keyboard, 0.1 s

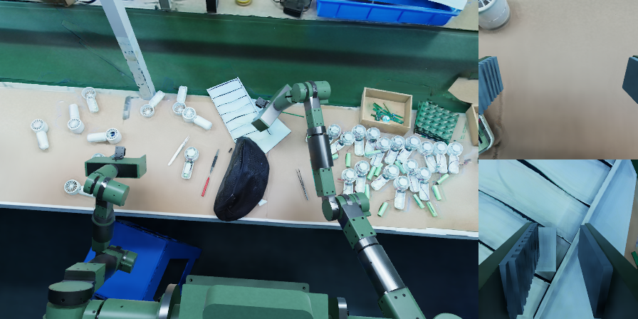R 75 1143 633, -32 92 24, 59 0 80, 27. L -345 1103 460, 5 82 58, 100 -2 -5, 86. Camera 1183, 0 92 38, 100 0 0

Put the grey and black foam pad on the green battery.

R> f1
